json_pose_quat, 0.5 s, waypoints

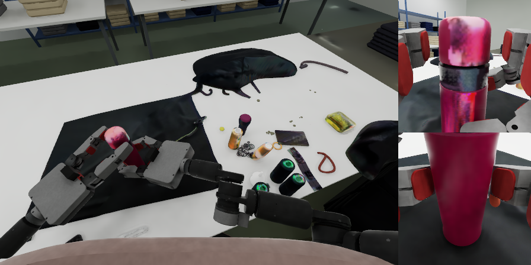R 417 269 108, 37 86 -35, 92 -39 0, 48. L 409 268 218, 80 -57 16, -58 -81 1, 100. Base. Camera 80 -2 677, 61 0 -79, 0 -100 0
{"right": {"position": [0.417, 0.269, 0.108], "rotation": [0.314, -0.686, -0.452, -0.476], "gripper": 0.048}, "left": {"position": [0.409, 0.268, 0.218], "rotation": [0.236, 0.617, -0.195, 0.725], "gripper": 0.100}, "base": [0.000, 0.000, 0.000]}

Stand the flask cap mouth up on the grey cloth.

{"right": {"position": [0.414, 0.270, 0.107], "rotation": [0.313, -0.683, -0.458, -0.476], "gripper": 0.020}, "left": {"position": [0.411, 0.270, 0.220], "rotation": [0.234, 0.617, -0.195, 0.726], "gripper": 0.055}}
